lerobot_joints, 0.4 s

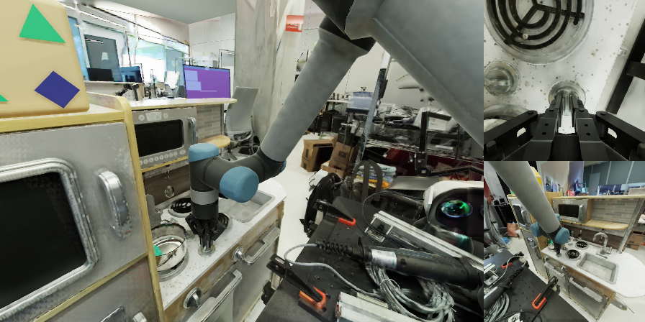R joints -183 -42 105 -153 -90 67, 601 99 36, 0 0 -100, -94 -33 0, 11. Camera 229 398 484, 59 -72 -36, -76 -65 4
{"j1.pos": -183.4, "j2.pos": -41.6, "j3.pos": 104.7, "j4.pos": -153.1, "j5.pos": -90.0, "j6.pos": 67.3, "grip.pos": 13}

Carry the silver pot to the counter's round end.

{"j1.pos": -183.3, "j2.pos": -48.8, "j3.pos": 105.1, "j4.pos": -146.1, "j5.pos": -89.9, "j6.pos": 75.6, "grip.pos": 30}
